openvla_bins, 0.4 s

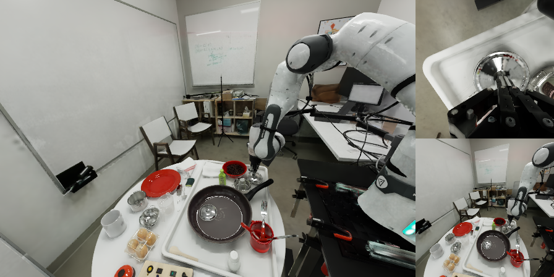R 292 229 922, 8 88 46, -65 39 -65, 2. Camera 694, -8 -89 -45

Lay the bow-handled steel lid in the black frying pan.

134 93 107 128 128 128 0
